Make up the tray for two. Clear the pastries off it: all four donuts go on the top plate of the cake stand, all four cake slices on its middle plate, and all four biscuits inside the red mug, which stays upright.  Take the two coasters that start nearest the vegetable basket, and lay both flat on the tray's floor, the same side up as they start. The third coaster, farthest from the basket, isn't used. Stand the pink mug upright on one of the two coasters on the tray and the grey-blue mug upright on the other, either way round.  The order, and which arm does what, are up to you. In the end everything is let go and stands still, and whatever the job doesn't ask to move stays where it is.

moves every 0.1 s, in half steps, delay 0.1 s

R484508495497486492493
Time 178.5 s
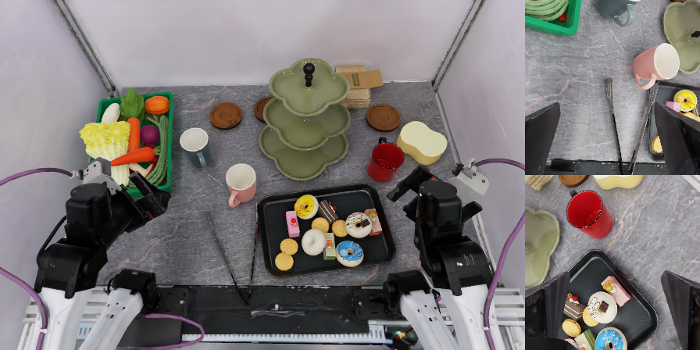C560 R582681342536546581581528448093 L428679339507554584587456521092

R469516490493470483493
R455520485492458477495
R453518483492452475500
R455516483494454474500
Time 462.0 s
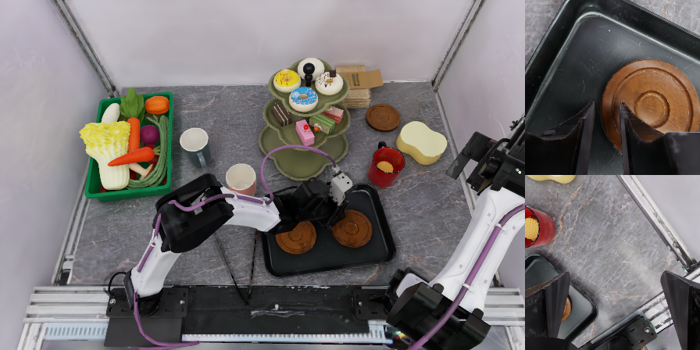C560 R611673345538575554581501441092 L546729354578550538551485415025

L496504500
L496504500
L496504500
L496504500
L496504500
L496504500
L496504500
L496504500
L496504500
L496504500
L496504500
L496504500
L496504500
L496504500
L496504500
L496504500
L500486500502500498500
L502466502502500494500
L498462500502500498500
L492458495500502500500
L476430494495504510500
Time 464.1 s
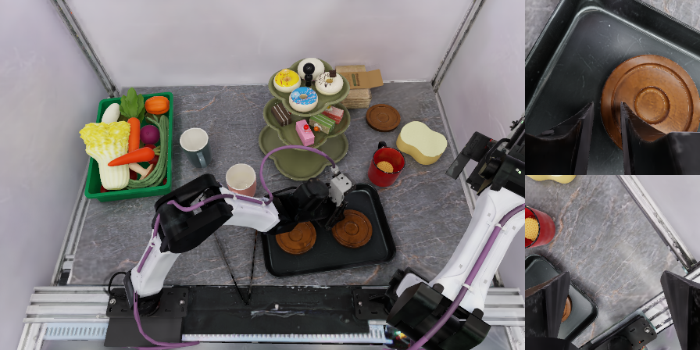C560 R611673345538575554581501441092 L545729353576553537551485415025

L464402496493506518500
L451390511495506514500
L448384529502506506500
L443398546504506500500
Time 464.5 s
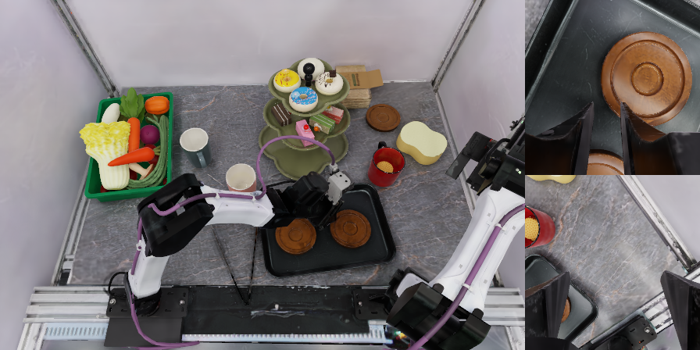C560 R611673345538575554581501441092 L537721351570563533552487416025

L433422550504506502500
L431438545504508504500
L427442537502508504500
L424446533502510504500
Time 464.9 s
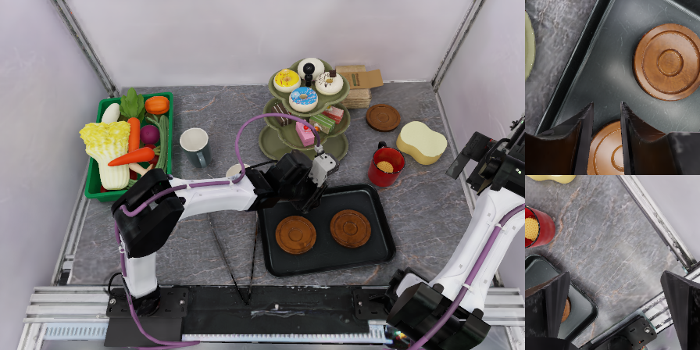C560 R611673345538575554581501441092 L525715359566568534554489416025

L422448533502508504500
L421448535502510504500
L450456523504510500500
L448456523502510502507
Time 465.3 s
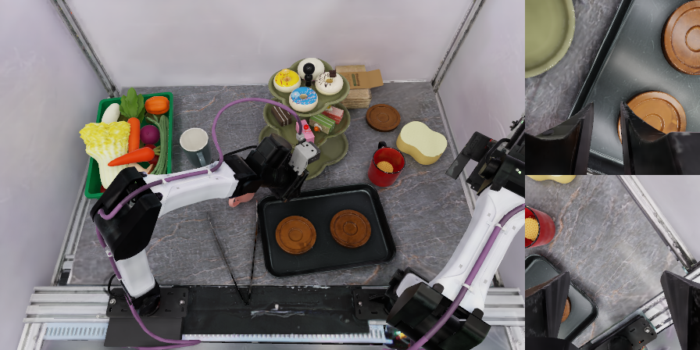C560 R611673345538575554581501441092 L511711364561572532555491417025

L446454524502510502507
L432450531502508502505
L425438545506506502500
L429430547508508501500
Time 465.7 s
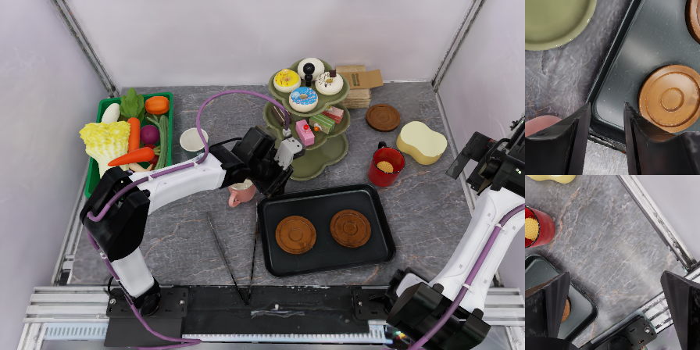C560 R611673345538575554581501441092 L499711366555578529556491417031

L435426546508510501500
L438424552510508499500
L436426556510504499500
L432430558510502499500
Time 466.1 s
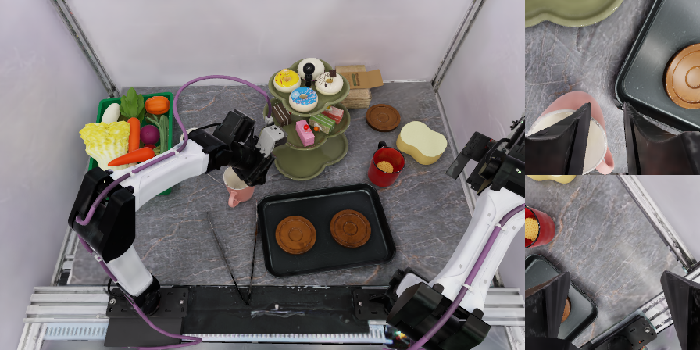C560 R611673345538575554581501441092 L488706372552580529556494417031

L453440543510504497500
L463444540510506495500
L472450536512506495500
L471448540512506495500
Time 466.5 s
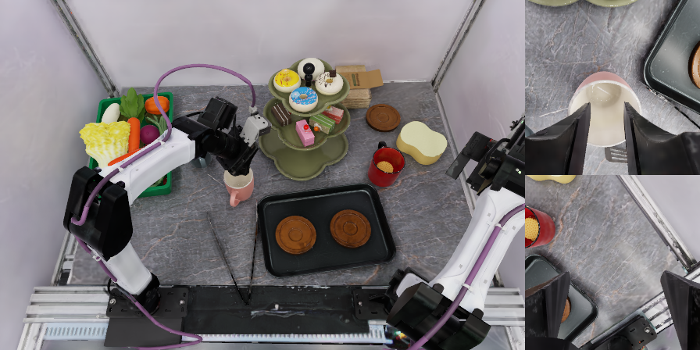C560 R611673345538575554581501441092 L479704376548583529558495419031

L473450546515504493500
L487452539513504491500
L500466530513506491500
L508476525511506489500
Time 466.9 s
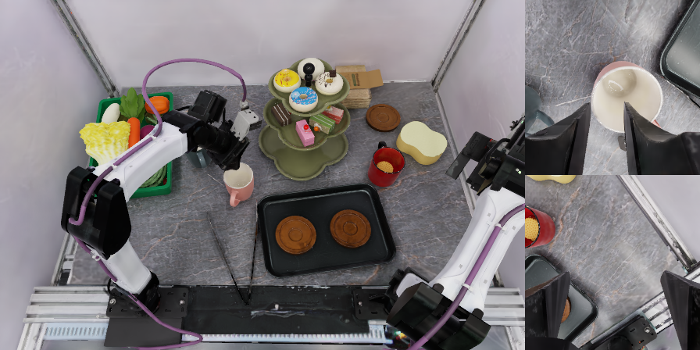C560 R611673345538575554581501441092 L473702379546584530559497419031

L510482525511506489500
L510488525511506489500
L508494525511504489500
L508498523511504489500
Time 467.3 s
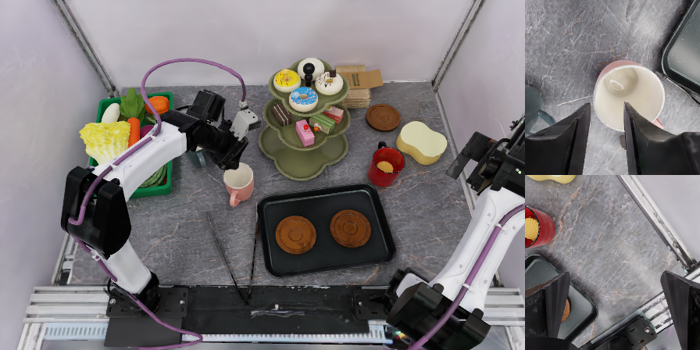C560 R611673345538575554581501441092 L473703379546584530558497419031

L510498525511504489500
L512488527513504489500
L514482529513504487500
L512480529513504489500
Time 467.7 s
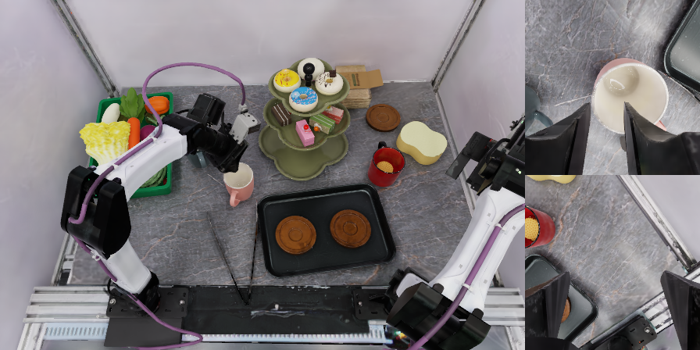C560 R611673345538575554581501441092 L472705379546584530558497419031

L512480527511504489500
L512482525511504489500
L512480525511504489500
L510482523511504491500
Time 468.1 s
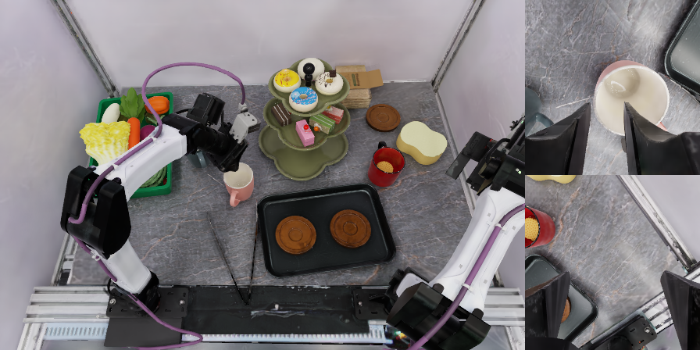C560 R611673345538575554581501441092 L473704380547583531558497418031

L509486517507504492500
L507490511504502494500
L506492506
L504494504
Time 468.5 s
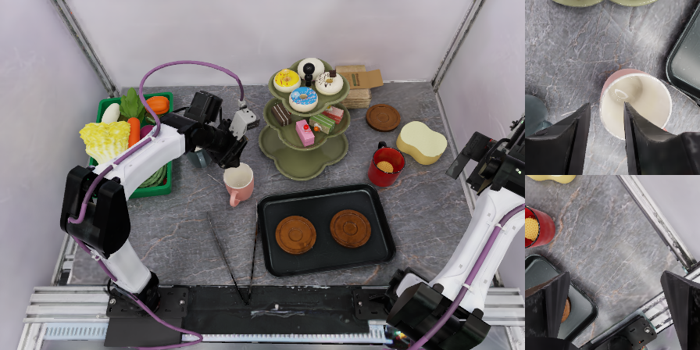C560 R611673345538575554581501441092 L474703382551580532556498417031

L502496502
hold
hold
hold
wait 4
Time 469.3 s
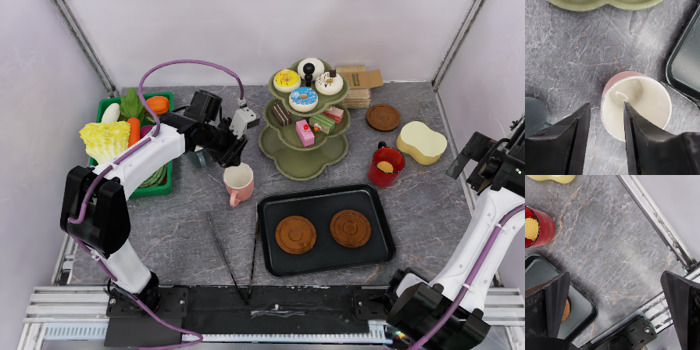C560 R611673345538575554581501441092 L474703383551579533556498417031

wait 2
L492510501
L484518505502500502500
L484532503
L486544501
L492546493
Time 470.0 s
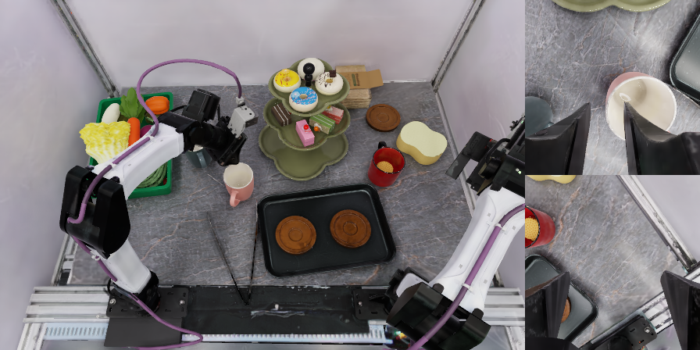C560 R611673345538575554581501441092 L473704384551579534557499418031

L494544494
L496540496
L496542496
L494540494
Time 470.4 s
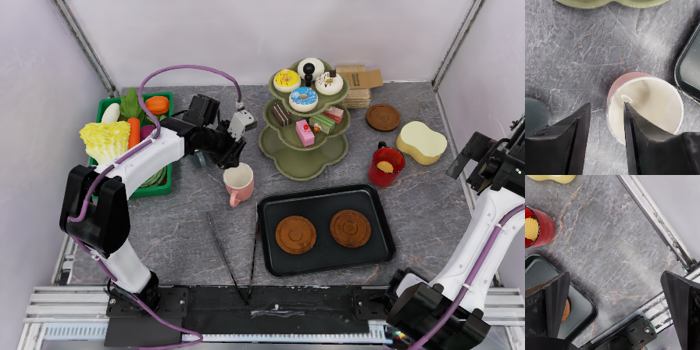C560 R611673345538575554581501441092 L473707383551579535557499418031

L494538494
L494540494
L495542492
L493544491
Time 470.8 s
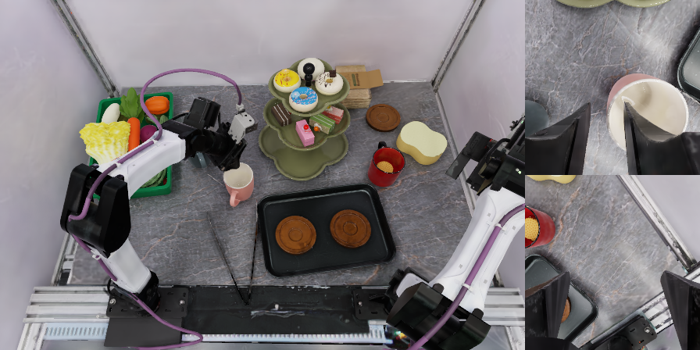C560 R611673345538575554581501441092 L473709384551578535557499418031

L493538491
L494530494
L494526494
L495524492
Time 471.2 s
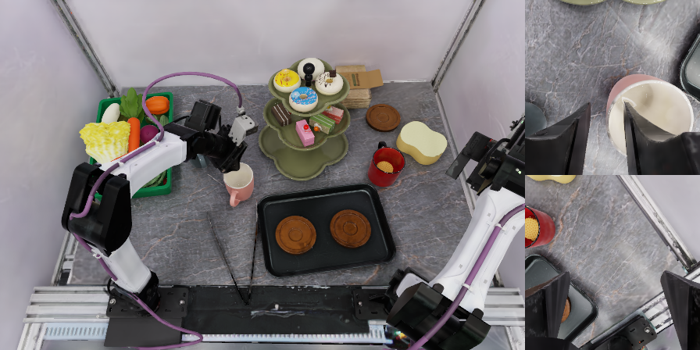C560 R611673345538575554581501441092 L473711384551579535557499418031

L493524491
L493526489496502504500
L493522491496502504500
L494516494
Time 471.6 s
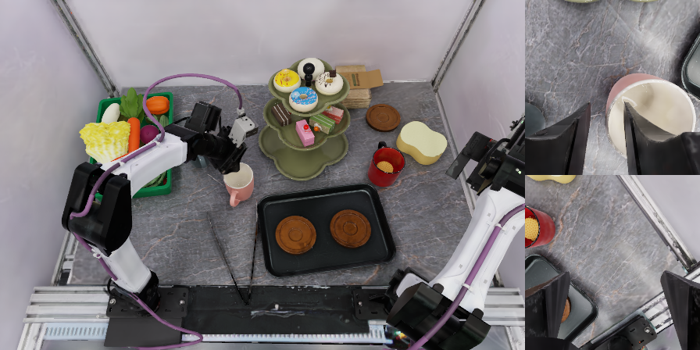C560 R611673345538575554581501441092 L472713383551579534557499418031

L496506498
hold
hold
hold
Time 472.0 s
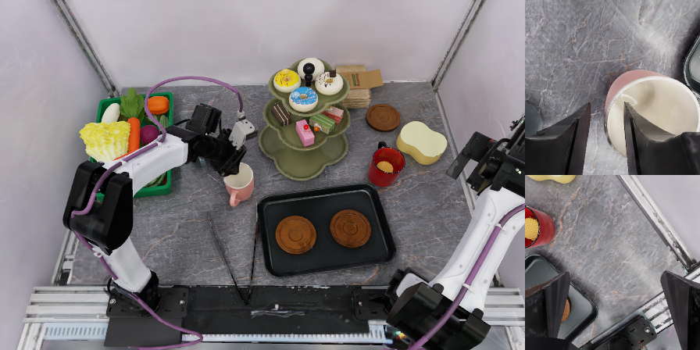C560 R611673345538575554581501441092 L472714383550580533556499417031

L502498500500498500468
L502498500500498500468
L502498500500498500480
L500498500500500500494
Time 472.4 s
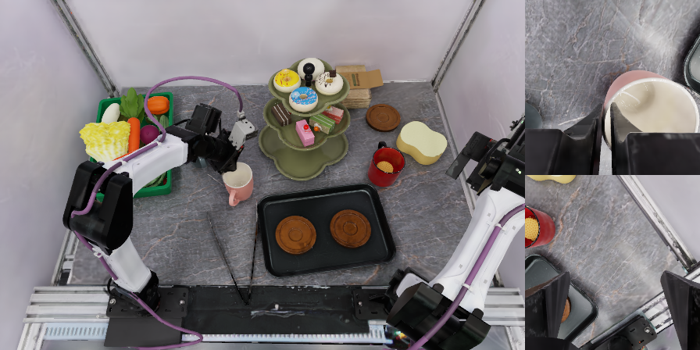C560 R611673345538575554581501441092 L472714383550580533556499417006

L502498500500500500494
L502498500500500500494
L500486498500498498494
L498476496502498498494
L495462488500500500494
L491446479496500502494
L497414492498500500494
L505380510
L511384521510500495494
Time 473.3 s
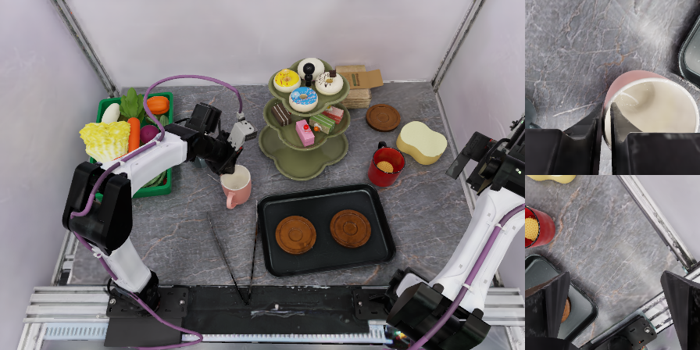C560 R611673345538575554581501441092 L471710380548583528556496418006

L511410519513500493494
L502452500506500496494
L499468490
L500466496
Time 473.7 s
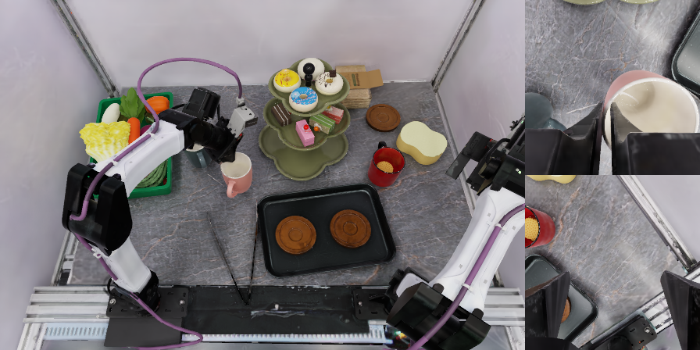C560 R611673345538575554581501441092 L472704383549582531556497417006

L502464500506500496494
L504464504506500494494
L506464506508500495494
L505470508508500495494
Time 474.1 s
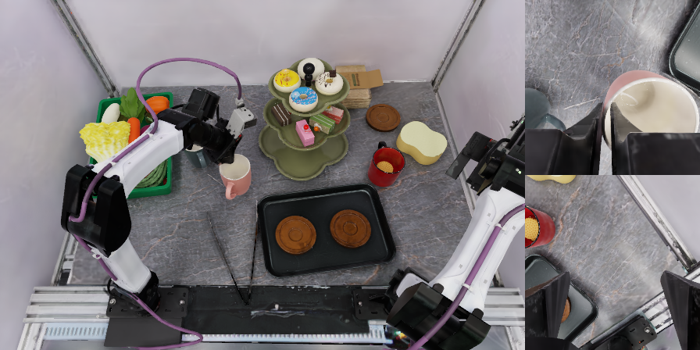C560 R611673345538575554581501441092 L471702382549582530556497417006

L506480506504500496494
L504494504
L504502502
L502508500
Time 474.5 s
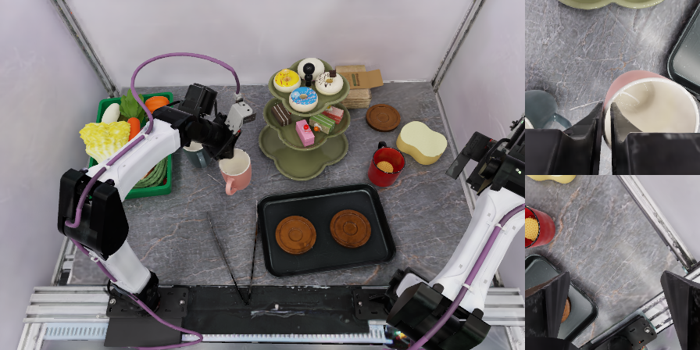C560 R611673345538575554581501441092 L472698383550580534556499417006

L502510498
L502510498
L502508498
L502508498
L502508498
L502508498
L502508500
L529502488498494500494
L556496478496486502494
L574488473498480502494
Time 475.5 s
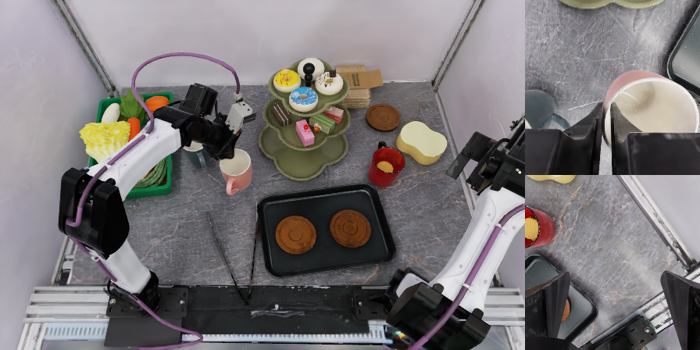C560 R611673345538575554581501441092 L473699382549580533558497419006

L586482470502482502494
L582478475504484502494
L573478483504484504494
L553484494506484504494
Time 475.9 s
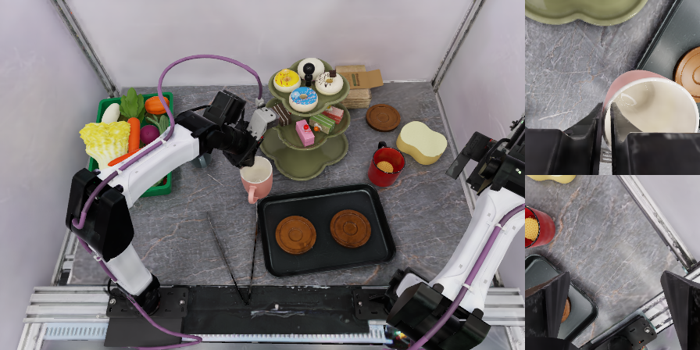C560 R611673345538575554581501441092 L489696375549581533560496420006

L553486490506486504494
L555490484506486504494
L569488481506488504494
L561488486506490502494
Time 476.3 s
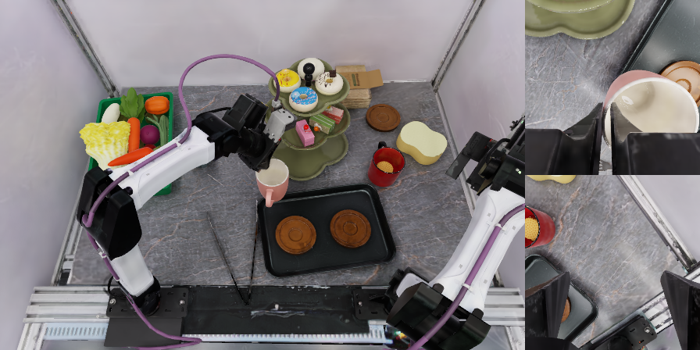C560 R611673345538575554581501441092 L499695371547581534562496422006

L561490486506490502494
L559492486508488505494
L569492483508488505494
L559494486508490503494
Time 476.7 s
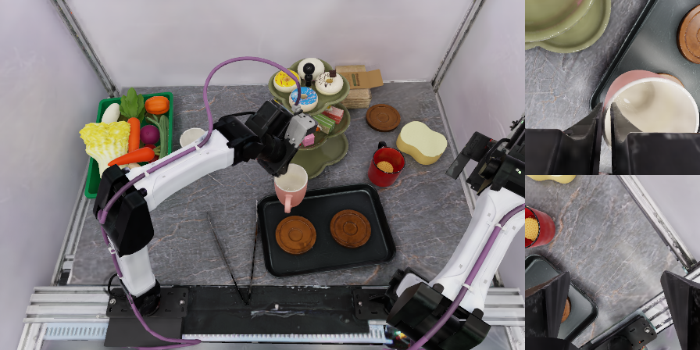C560 R611673345538575554581501441092 L510695367546582534563497423006

L561496482508490503494
L559500484508490503494
L571500483510490503494
L559498488510490503494
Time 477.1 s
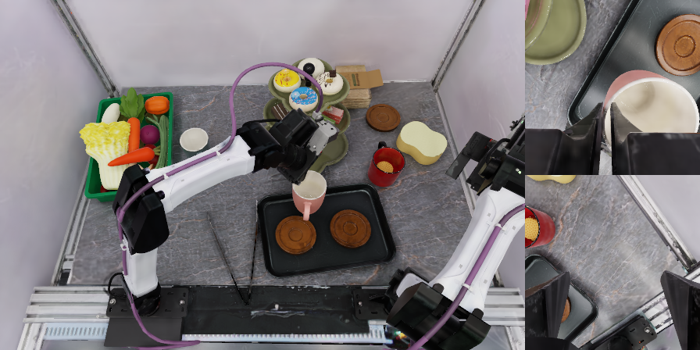C560 R611673345538575554581501441092 L521696363546582535564497423006

L561500482508492503494
L561500482508492503494
L569500485510494501494
L561500486510494501494
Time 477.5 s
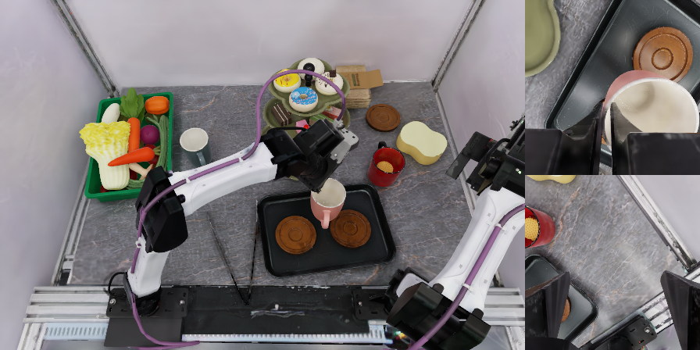C560 R611673345538575554581501441092 L530697358546582534563496423006

L555502486510494501494
L545498491510494503494
L538494497510492501494
L534492498510492501494
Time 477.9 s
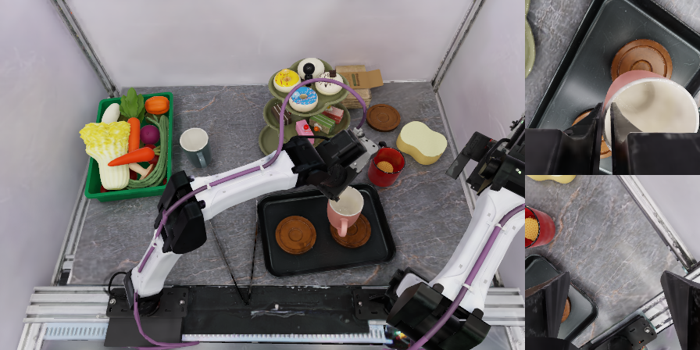C560 R611673345538575554581501441092 L541699354546582533563496422006

L526494500510492501494
L520492501510494501494
L518492503510494501494
L516492503510494501494
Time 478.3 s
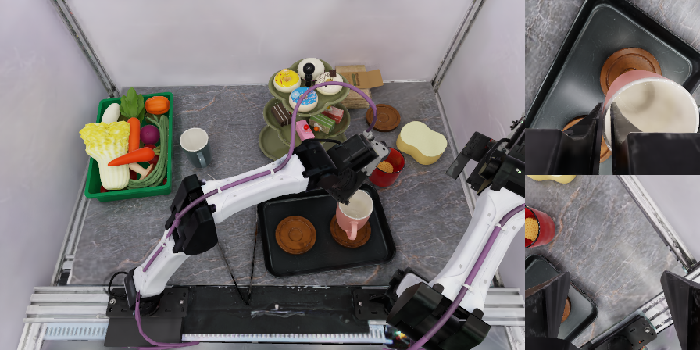C560 R611673345538575554581501441092 L545700352546582533563496423006

L518490503512494501494
L518490503512494501494
L512490503512494501494
L508490507510494501494
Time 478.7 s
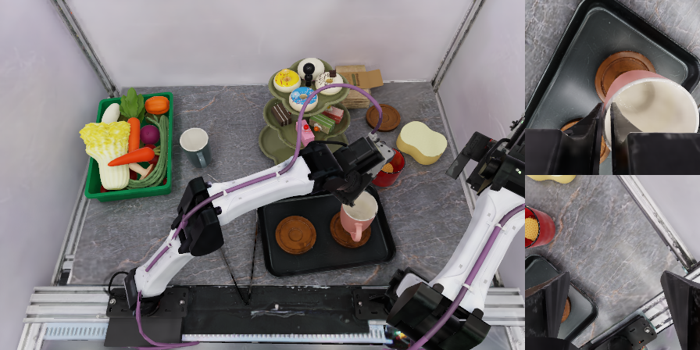C560 R611673345538575554581501441092 L548700352546582534563497423006

L501488508510494501494
L501488512510494499494
L501488512510496499494
L501488512512496499494
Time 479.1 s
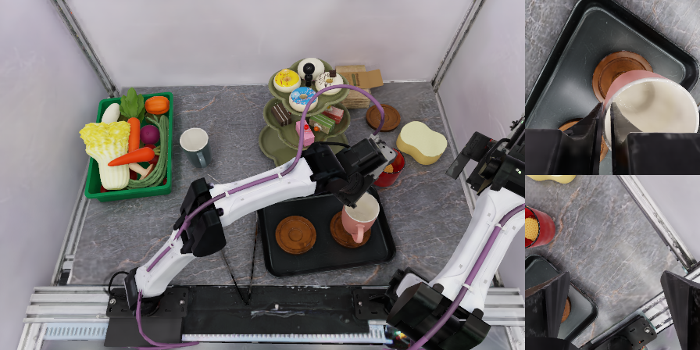C560 R611673345538575554581501441092 L548701351545582534564497423006

L501488510510496499494
L503488508508498499494
L504488504506498496494
L506490504
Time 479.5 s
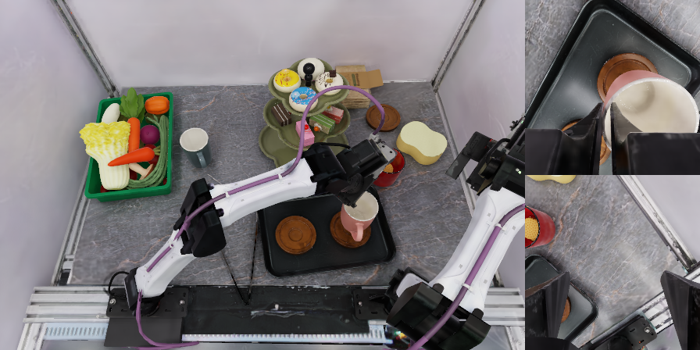C560 R611673345538575554581501441092 L548700352544582538565500424006

L504490502
L502492500
L498496498
L496496498
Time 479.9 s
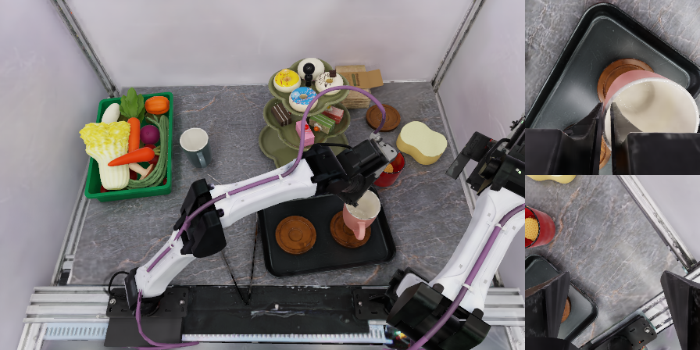C560 R611673345538575554581501441092 L549700353545580539565500424006

L496496498
L498490498
L498490498
L498490498
L498504500
L496518500
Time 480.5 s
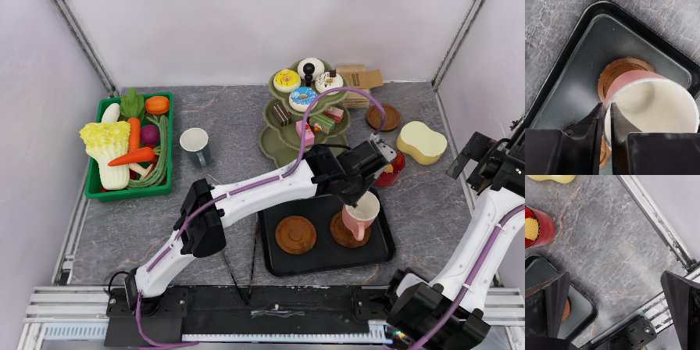C560 R611673345538575554581501441092 L548701353544581539565500424006

L498518500
L500524502
L506520504
L506520504
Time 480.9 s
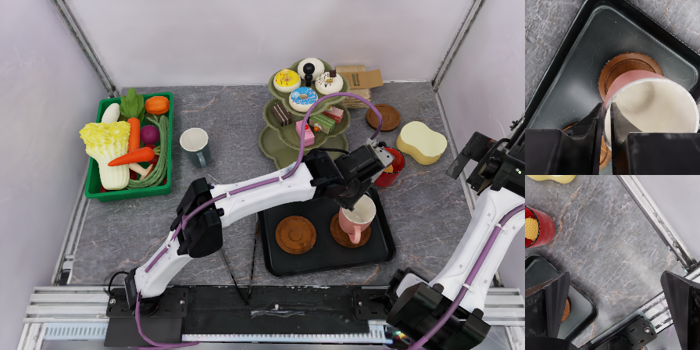C560 R611673345538575554581501441092 L547705352543582538565501424006

L504514504
L506510504
L506506504
L508506505
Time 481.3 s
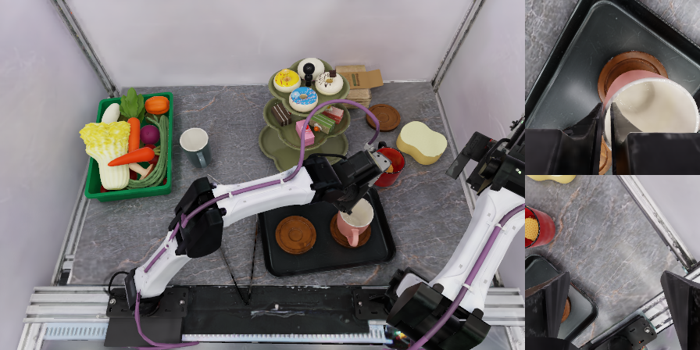C560 R611673345538575554581501441092 L546709352543582538565501424006

L506508504
L506506504
L504502504
L506496504
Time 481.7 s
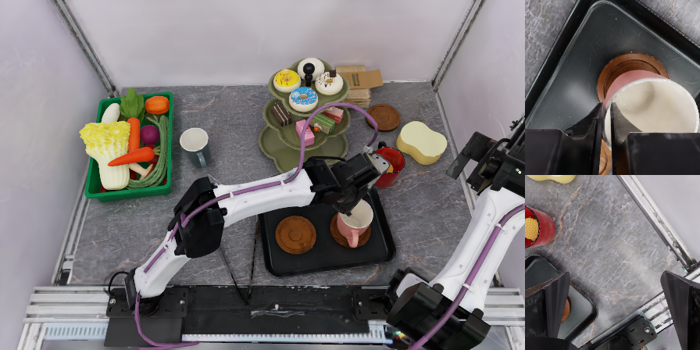C560 R611673345538575554581501441092 L546711352544581539565501424006

L504496504
L502496504
L502496504
L502496504500502498522
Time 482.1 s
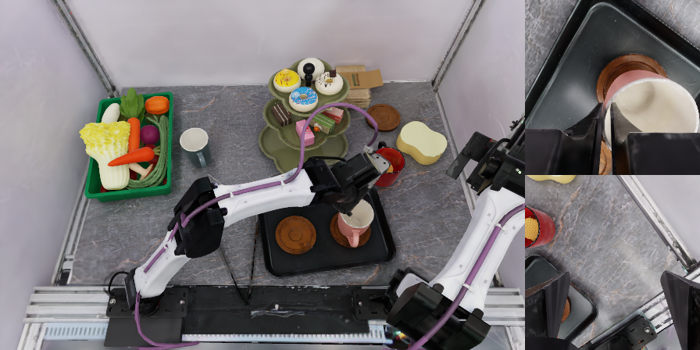C560 R611673345538575554581501441092 L547710352545581539565500424006

L502498502500502498522
L500498502500502500520
L494514498
L488534495495502512500
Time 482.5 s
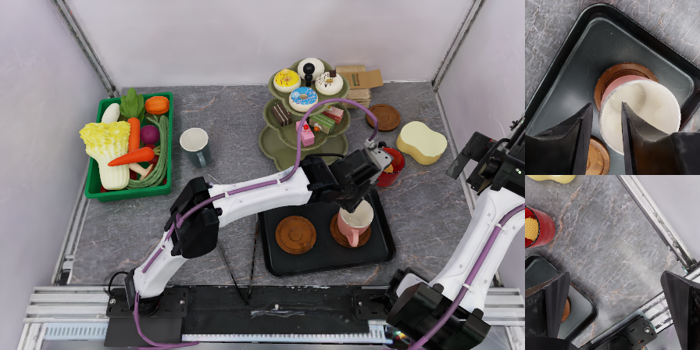C560 R611673345538575554581501441092 L549705353549577541565498424027

L488540495495502512500
L488540495495502512500
L488538495495500512500
L490538495495500512500
L490534497497500510500
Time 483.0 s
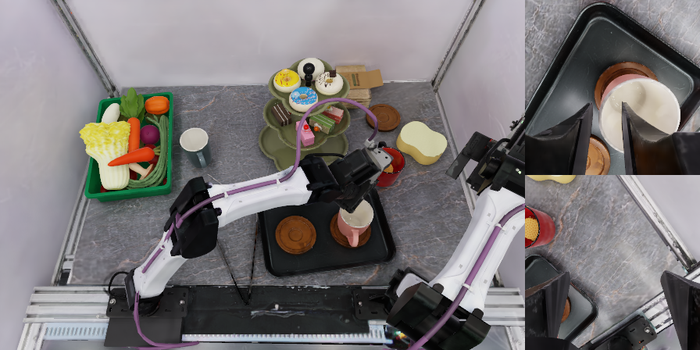C560 R611673345538575554581501441092 L548706353548578540565499424027

L494522498498500506500
hold
L500496500
L500494500
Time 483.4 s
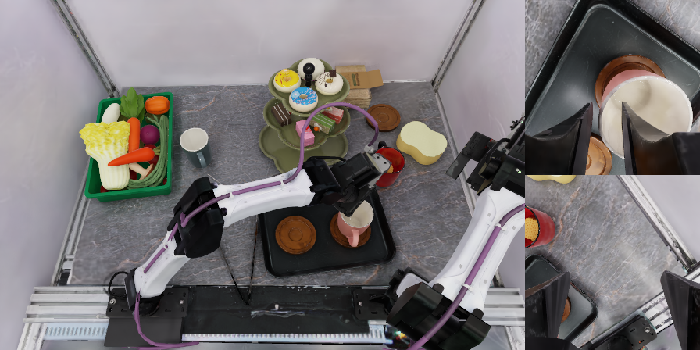C560 R611673345538575554581501441092 L547710352545580538565500424027

L500496500
L500496500
L500496500
L502494500
L504492502
L504492502
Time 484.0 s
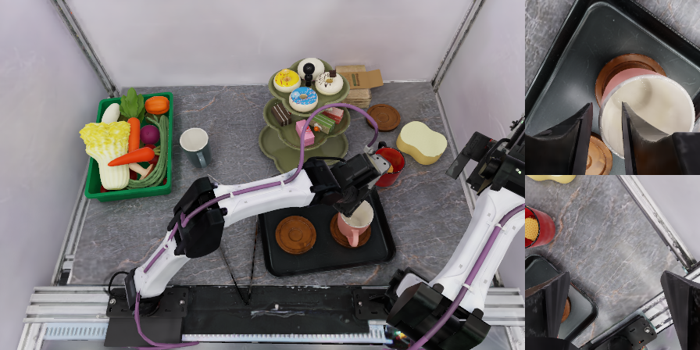C560 R611673345538575554581501441092 L547711352545581538565500424027

L504492502
L504470500502500494500
L504446502505500490500
L490434495505500492500
L475422490502502496500
L462398499498502504500
L453384511495504512500
L446400534498502506500
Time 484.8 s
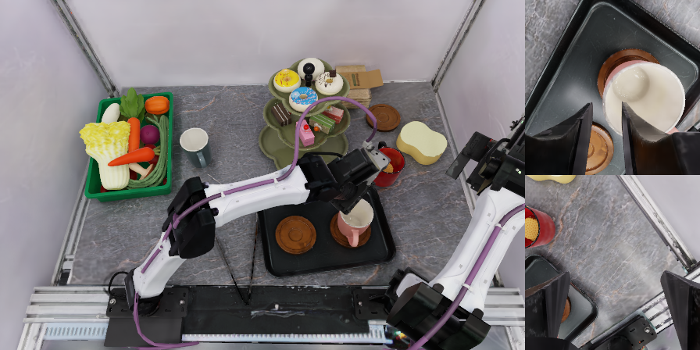C560 R611673345538575554581501441092 L545699351546580537564499423027

L432438558500500500500
L418502557498500506500
L412512550495500508500
L427486545
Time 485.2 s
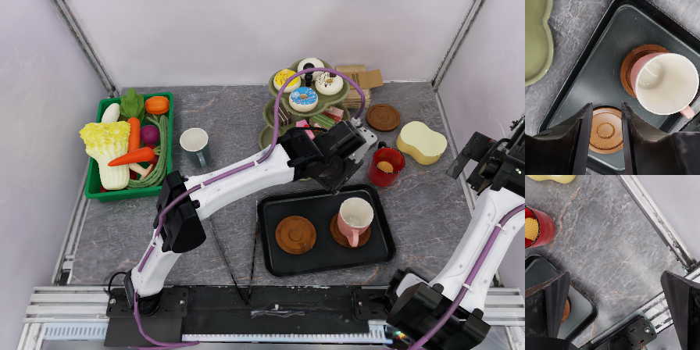C560 R611673345538575554581501441092 L533695360542583537565500424027

L431468541502502494500
L450462533505502492500
L447464537505502492500
L441476538502502494500
